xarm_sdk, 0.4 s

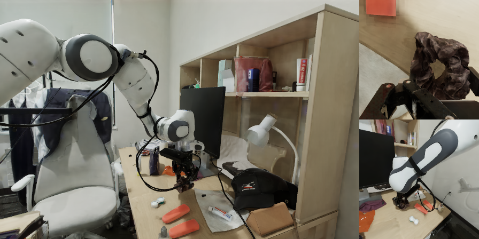R 681 146 56, 1 -1 -100, -21 98 -1, 69. Camera 234 -486 461, 54 83 -13, 84 -55 2
arm.set_servo_cartesian([681.1, 145.9, 56.2, -179.2, 0.2, -168.0])
arm.set_gripper_position(670)

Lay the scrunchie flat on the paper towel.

arm.set_servo_cartesian([716.8, 104.3, 53.2, -180.0, -0.4, -182.6])
arm.set_gripper_position(278)
